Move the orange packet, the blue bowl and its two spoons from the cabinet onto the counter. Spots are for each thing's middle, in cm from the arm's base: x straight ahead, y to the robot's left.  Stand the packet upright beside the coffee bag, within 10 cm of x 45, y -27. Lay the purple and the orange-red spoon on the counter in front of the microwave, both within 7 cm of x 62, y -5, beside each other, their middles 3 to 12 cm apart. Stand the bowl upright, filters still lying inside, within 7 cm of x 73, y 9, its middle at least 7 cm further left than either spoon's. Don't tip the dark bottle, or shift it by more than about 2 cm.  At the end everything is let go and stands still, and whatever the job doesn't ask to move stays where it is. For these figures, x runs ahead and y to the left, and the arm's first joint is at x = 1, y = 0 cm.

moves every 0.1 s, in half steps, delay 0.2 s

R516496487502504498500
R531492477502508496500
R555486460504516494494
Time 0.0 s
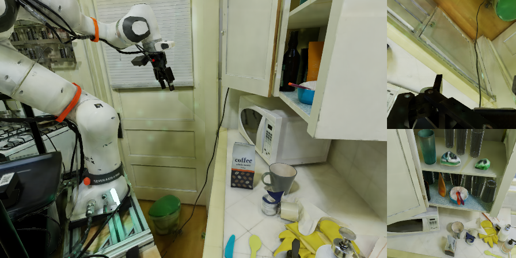C521 R469545475523597510447504584088e377480376

R572480443506520492494
R576478441508522490495
R580476437508522488495
R580476437507522486495
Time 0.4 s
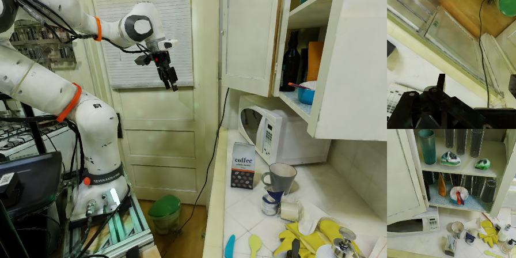C521 R475544471524596510452503588082e376480377

R584476433507522486495
R562482450506518488500
R562482448506518488495
R566480446506518488495
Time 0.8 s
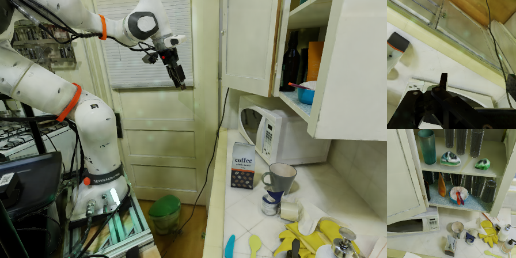C521 R487541462530595511463501593077e374481379

R578478437505522486500
R560482448504518488500
R562482448504518488495
R568482448506520488495
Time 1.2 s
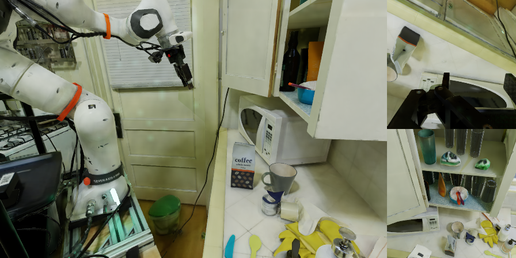C521 R496539455534593511471500596072e373481382

R580480441506522488500
R564486452504518490500
R568486452504518492495
R572482451504520490495
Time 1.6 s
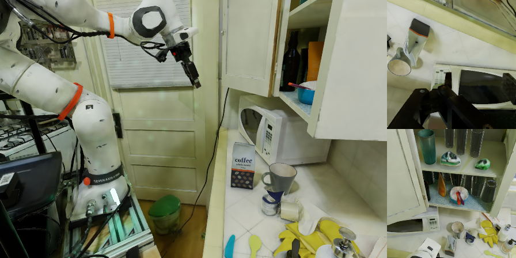C521 R505536447539591510480498598067e373480384

R584476443506522490500
R568478454504518492500
R572474451504518492495
R578472451504520492495
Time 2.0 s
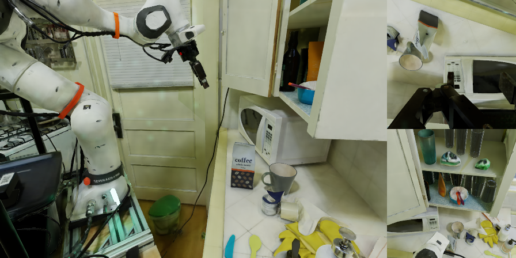C521 R513535441543590509488495599062e374479387

R588470443504522490500
R572476455502518492500
R576476453504518492495
R580474451504520492495
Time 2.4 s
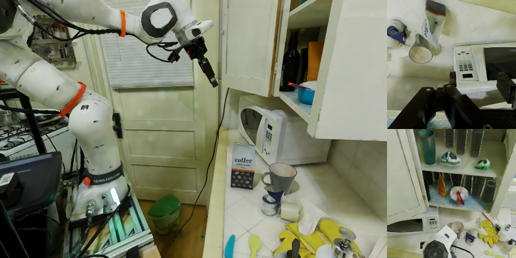C521 R522533434547588508497493600057e378476390

R590470441504524490500
R572474451502518492500
R576474451504520492496
R580474449504520492500
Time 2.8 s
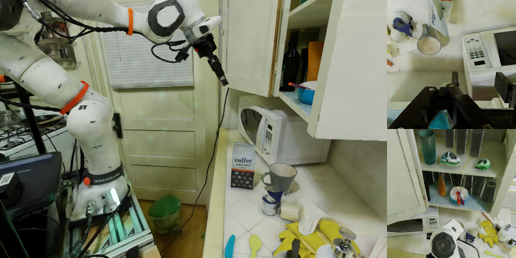C521 R529531428550586506505490599052e381474392

R590470441504524490500
R574476451502518492500
R576476449502518492495
R580476447504518492495
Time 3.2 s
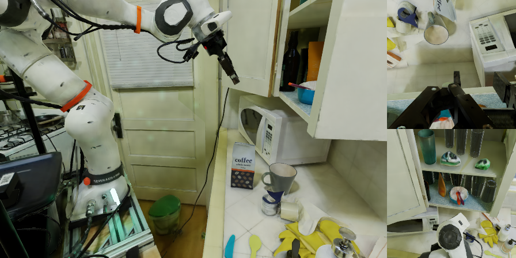C521 R540528420554584503515487598048e387472395

R590472441504522490500
R574476451502516492500
R580480451502516494500
R586480451502516494500
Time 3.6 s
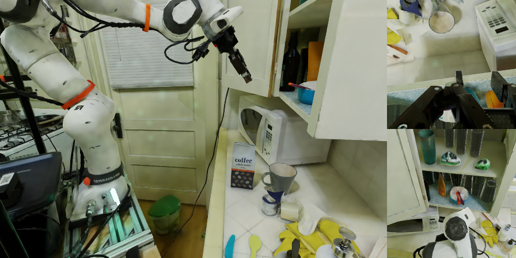C521 R547526414557582501521484596042e393470397

R596478443502516492500
R580482453500514494500
R584486453500512494495
R588488453500510494495
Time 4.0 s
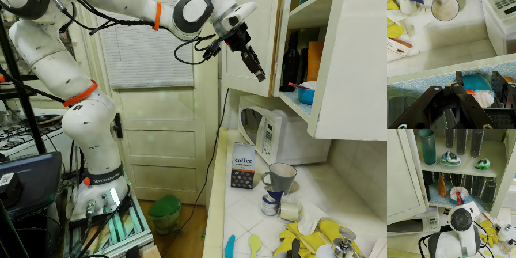C521 R557525408558581499527481594042e401468398

R598486446500510494500
R582488455500508496500
R583490459500506496500
R579490465500504496500
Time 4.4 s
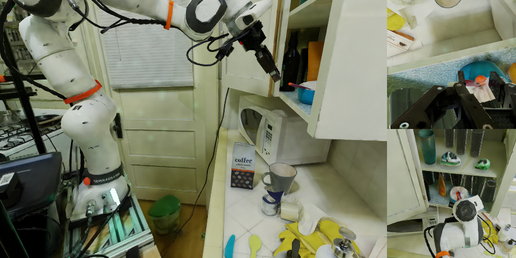C521 R567525401560580497532480593037e410467399

R575490467
R569490472
R561490476500502496500
R547488482
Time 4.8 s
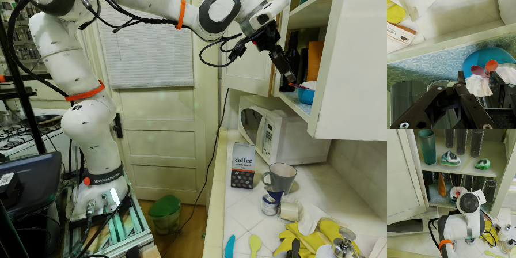C521 R575525397560580495534480592037e418467399

R541488485
R538488487
R535488485
R535490485
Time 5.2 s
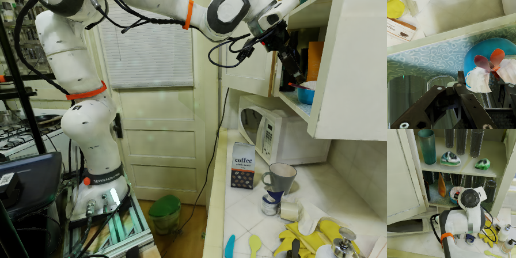C521 R580525395560580494535480592037e423467399

R535490485
R535490485
R532490487
R528490489
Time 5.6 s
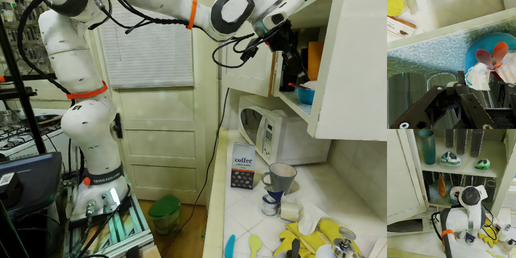C521 R582525394560580494535480591037e425467399

R522490491
R518488493
R516488493
R516488493
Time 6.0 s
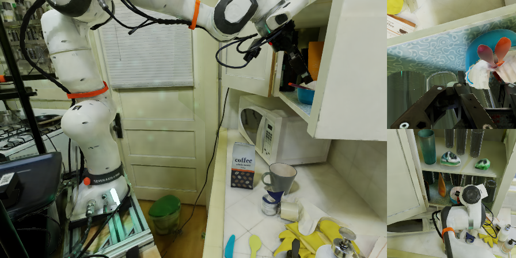C521 R584526393560580494536480591037e427468399

R514490494
R512494496
R506498498
hold
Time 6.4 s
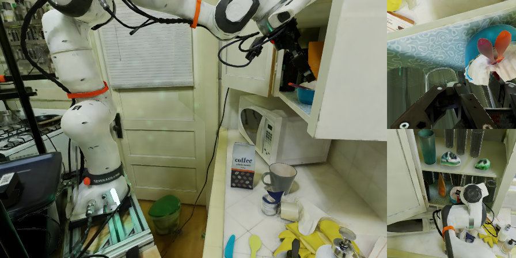C521 R585524393561579495535480592037e428468399

hold
hold
hold
R508514500
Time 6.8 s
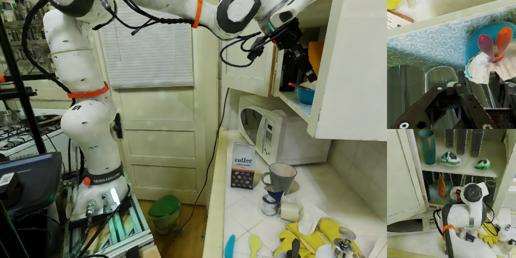C521 R586524393561579495534480592037e429468400

R520530497
R532546495
R540556493
R542556494
R542548494
R530530497
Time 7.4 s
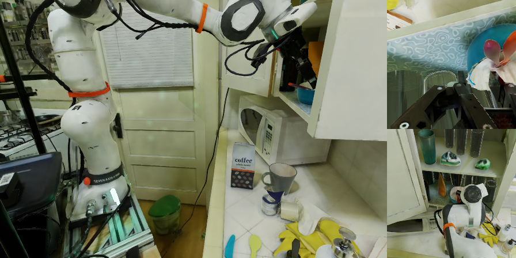C521 R590530392561579495534479592037e433469400

R526522497
R522518499
R514512499
R512510500
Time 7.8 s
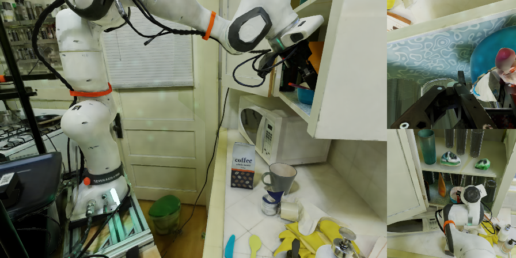C521 R594536391561579495534479592037e439470400

R512510500
R508506500500500500463
R506504500500500500463
R504502500500500500467
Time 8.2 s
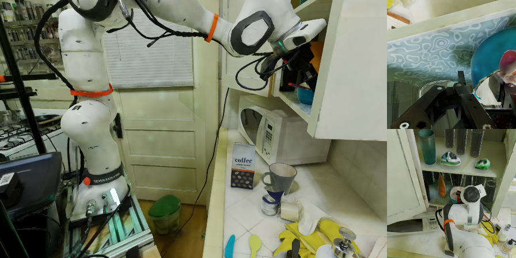C521 R596538391561579495534479592036e440471400

R502500500500500500476
R502498500500500500486
R502498500500500500494
R502498500500500500494
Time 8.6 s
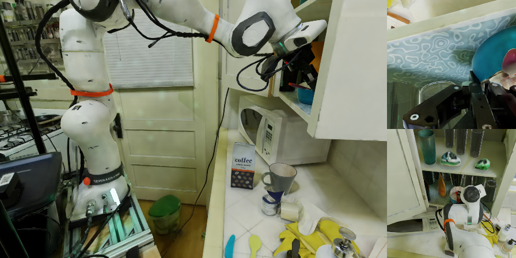C521 R596538391561579495534479592007e441471400

R502500500500500500494
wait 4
R498492500
R498484500
R498478500
R498472500
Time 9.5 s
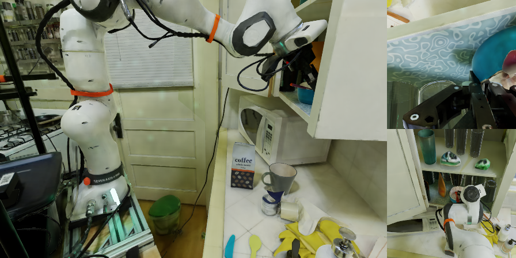C521 R597538391561579495534479592007e441471400

R494480500
R492488500
R488494500
R486498501
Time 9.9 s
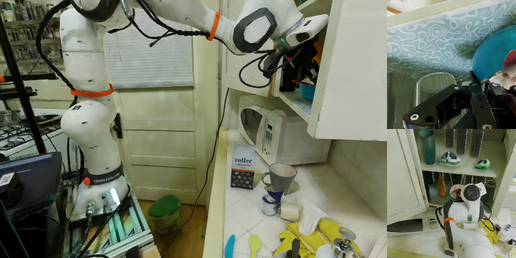C521 R598535391563578495534479592007e441471400

R486498503
R486498503
R488496502
R490496502
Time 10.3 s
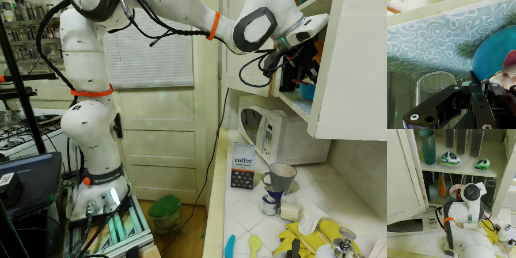C521 R598535391562578495534479592007e441471400

R492496502
R494498502
R496500502
hold
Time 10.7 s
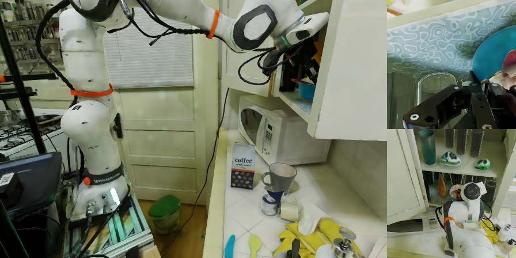C521 R597534391561579495534479592007e441471400

hold
R498502502
hold
R498502502
R498502502
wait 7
R480500505
R460498509500498500494
R435498516
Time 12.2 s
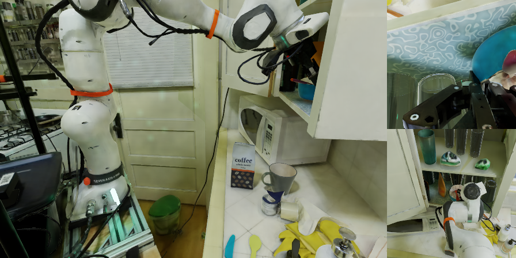C521 R596534392561579495534480592007e440471400

R415496523500496498494
R409494523
R403494526500496496494
R401494526500496496494
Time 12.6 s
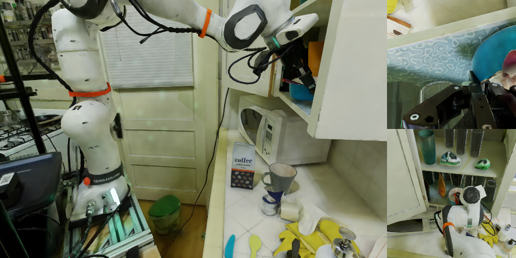C521 R589535394560580496533480592007e433469400

R399494528
R425496521
R425500525500498494494
R425504529500496494494
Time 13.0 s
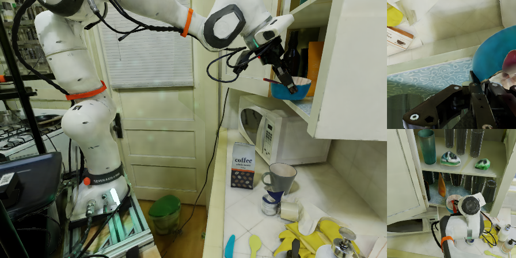C521 R573534398559581498530480593007e419467399

R419508535502494494494
R439504528502496494494
R447512538502494494494
R454522548500492494494
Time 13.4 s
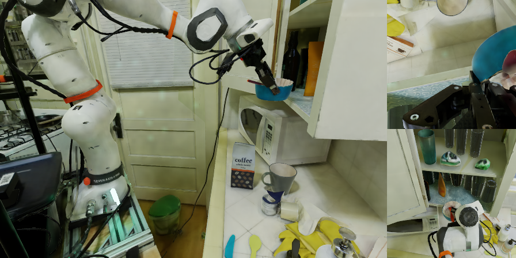C521 R563536402559581500527480594007e410467398

R456536560500490494494
R470528547500492494494
R480534549502492492494
R488538552502490492494
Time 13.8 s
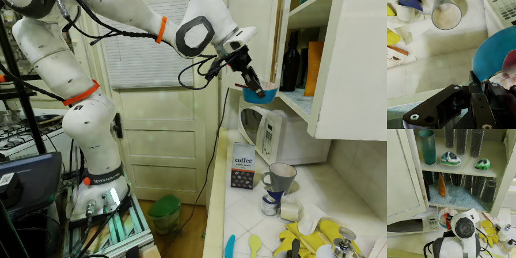C521 R555540409559581503523480595007e403468397

R492546564502488494494
R496536552502490494494
R500538556502490494494
R504544558502488494494
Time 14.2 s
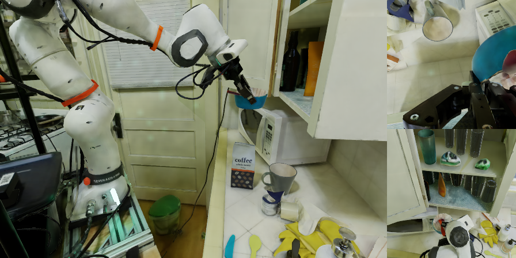C521 R551547417559581506517480597007e402468397

R504554568502486496494
R510544554502490496494
R512546558502488496494
R514548560502488496494
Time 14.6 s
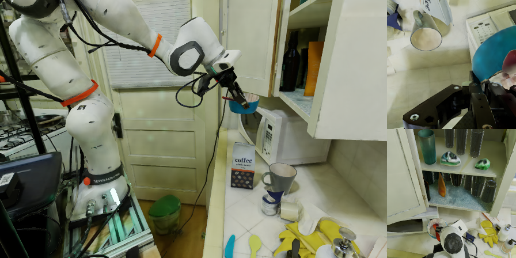C521 R548554426559580510510480598007e403468397

R513556570502486496494
R514544556504490496494
R516548557504490496494
R520552559504488496494
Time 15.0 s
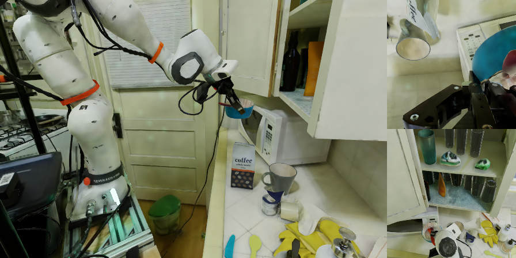C521 R547562434558580514504481598007e408467398

R520560569502488494494
R522548555502490496494
R526552555502492496494
R530554559504492496494
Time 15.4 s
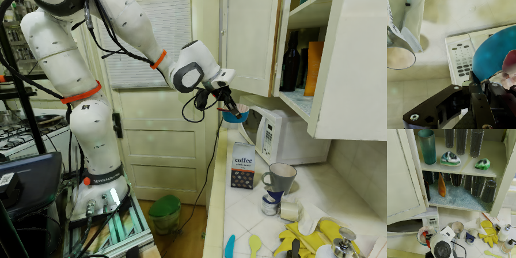C521 R546571444557580518497481598007e416467400

R534560569504490496494
R534548557504492496494
R542552557502492496494
R550554556502494496494
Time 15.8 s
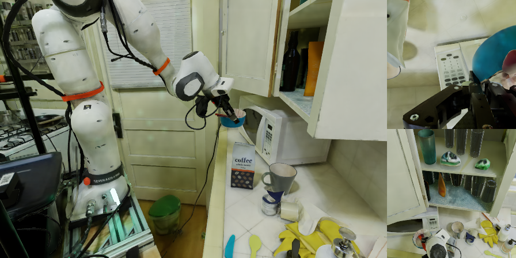C521 R545578451556580521493480598007e423467403

R556562564502492494494
R554550552502494494494
R556556556502494496494
R560560558502496496494
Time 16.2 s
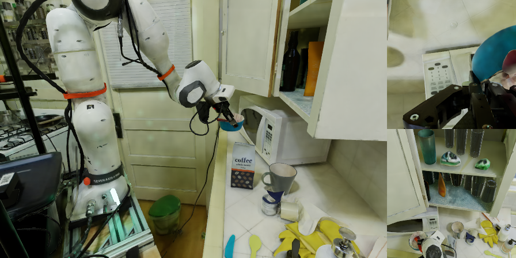C521 R547587459555580524487480597007e433469408

R562566564504496496494
R556552554504498496494
R558558558504496496494
R558562564504496496494
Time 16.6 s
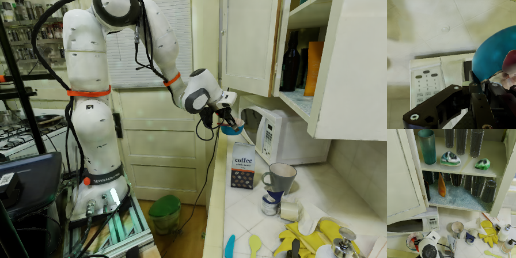C521 R550594465554581525484481597007e442472413

R561568572504494496494
R552556560504496496494
R554560564504496494494
R556564566504496494494
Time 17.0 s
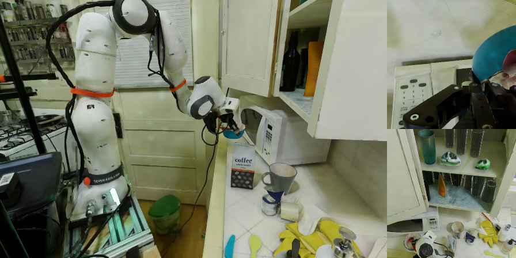C521 R554603473552581527481480596007e452478419

R559570572504494494494
R554558558504496494494
R554562554504496494494
R550562550504496494494
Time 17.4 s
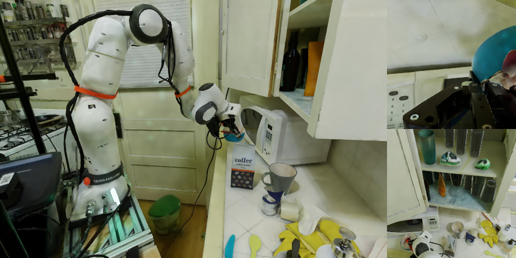C521 R557610480552581528478480596007e458483424

R548560548504496494494
R542558543504496494494
R537554535504498494494
R535548527502498494494
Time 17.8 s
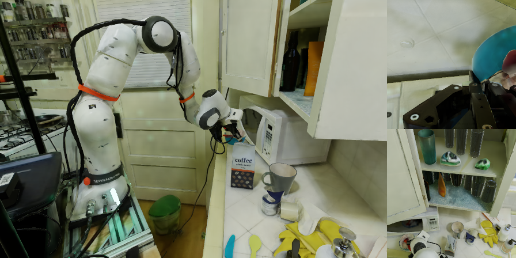C521 R560618485551581530477480595007e464490429

R531536521502498494494
R529530517502500494494
R528526513502500494494
R526526511504500494494
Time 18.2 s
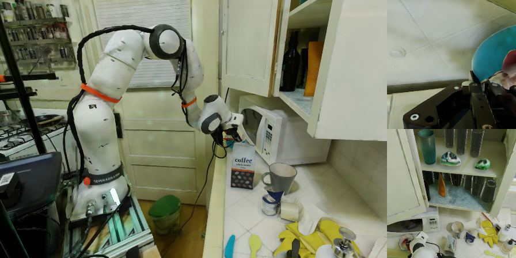C521 R561624488551581530476480595007e468495431

R526528509504500494494
R524528507502500494494
R524526507502500494494
R524520507502500494494
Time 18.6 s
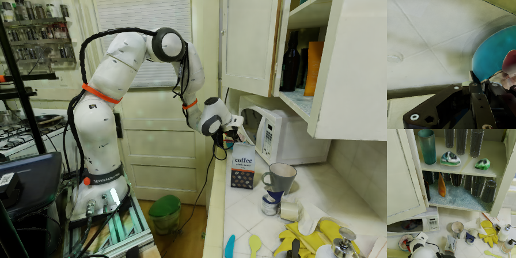C521 R562626489551581530475480595007e470497432

R524514507504500494494
R524510507504500494526
R524508507502500494526
R522508507502500494525
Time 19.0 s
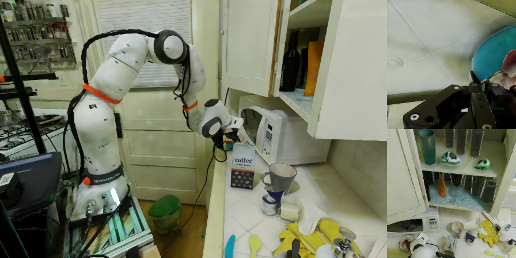C521 R562628489551581530475480595007e471498433

R522508505502500496515
R518512503502500496506
R514510501
R508508500
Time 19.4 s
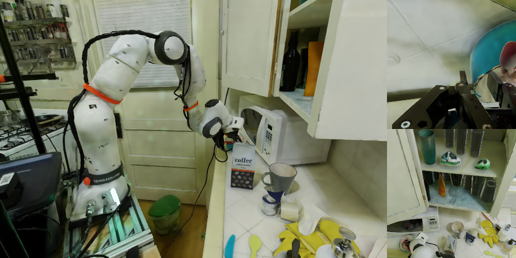C521 R563628490552580531475479595033e471499433

R506504498
R502498496
R500496496
R498494498
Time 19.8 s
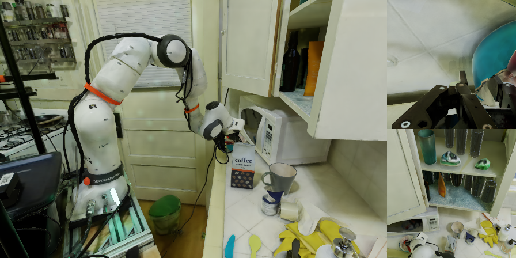C521 R565630490553579531475479595033e473501434

R496496498
R496496500
R496496500
R496496500
R496496500
R496496500
R496496500
R494496500
R494498500
R494498498
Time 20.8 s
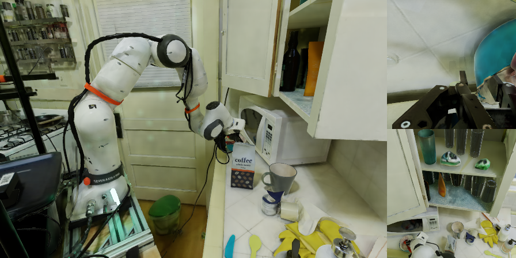C521 R566629490553579531475479595033e473501434

R494500498
R494502498
R494502498
R494502498
R496500498
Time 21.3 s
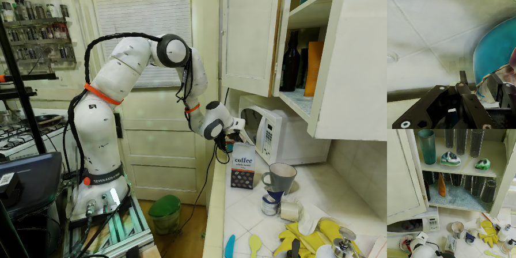C521 R565629490553579531475479594033e473501434

hold
hold
hold
hold
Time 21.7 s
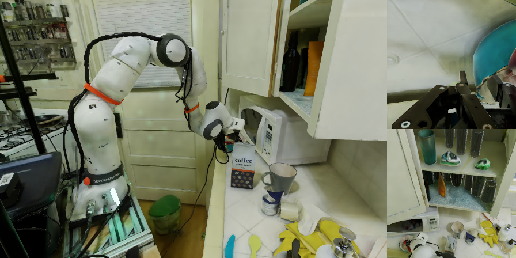C521 R565629490553579531475479594033e472501433

hold
R492488494
R482474489
R463448479498498502500
R447426470494494502500
R439424468486482503500
R435430468478472505500
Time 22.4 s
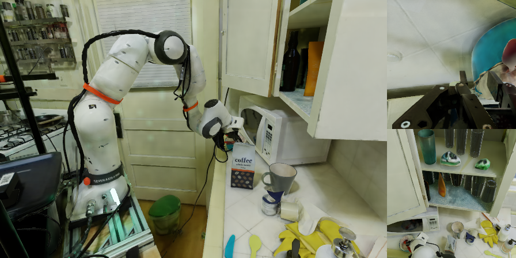C521 R563626489553579532474480594033e470497432

R439444470474464505508
R447456472470462505508
R453464474470460505509
R457470478470460505500
